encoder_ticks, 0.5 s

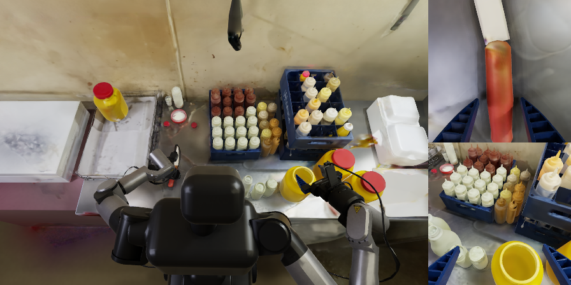R joints 62 -49 -71 -129 56 -57 43, 243 -421 401, 76 29 -59, 38 -92 3, 102. L joints -37 46 -52 -91 -133 -73 -125, 357 208 19, 10 -2 -99, -19 -98 0, 51. Camera -106 -34 1343, 46 0 -89, 0 -100 0
2757,1495,1244,578,2689,1402,2534,102,1629,2567,1454,1017,540,1221,621,51

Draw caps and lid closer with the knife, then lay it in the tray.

2757,1495,1244,578,2689,1402,2534,102,1668,2613,1460,918,489,1240,570,52
